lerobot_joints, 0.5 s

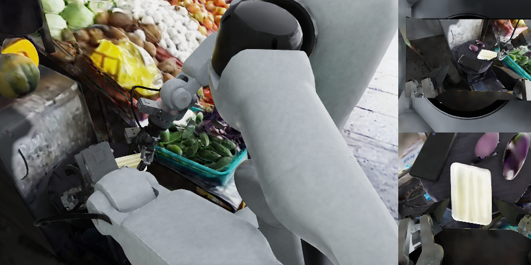R joints 1 72 -82 79 76 -21 12, 451 126 -87, 28 50 -82, 87 -49 -1, 98. L joints 139 -49 -71 -136 -44 16 8, 294 340 138, 76 -21 -61, -27 -96 -2, 98. Camera -181 541 687, 48 -58 -66, -77 -63 0
{"right_j1.pos": 0.7, "right_j2.pos": 72.3, "right_j3.pos": -82.4, "right_j4.pos": 79.2, "right_j5.pos": 76.3, "right_j6.pos": -20.6, "right_j7.pos": 11.8, "right_grip.pos": 100, "left_j1.pos": 138.9, "left_j2.pos": -49.4, "left_j3.pos": -71.1, "left_j4.pos": -136.0, "left_j5.pos": -44.0, "left_j6.pos": 15.7, "left_j7.pos": 8.4, "left_grip.pos": 100}

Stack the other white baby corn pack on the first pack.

{"right_j1.pos": 5.1, "right_j2.pos": 63.5, "right_j3.pos": -79.0, "right_j4.pos": 95.0, "right_j5.pos": 82.8, "right_j6.pos": -26.3, "right_j7.pos": 21.6, "right_grip.pos": 100, "left_j1.pos": 138.9, "left_j2.pos": -49.4, "left_j3.pos": -71.1, "left_j4.pos": -136.0, "left_j5.pos": -44.0, "left_j6.pos": 15.7, "left_j7.pos": 8.4, "left_grip.pos": 100}
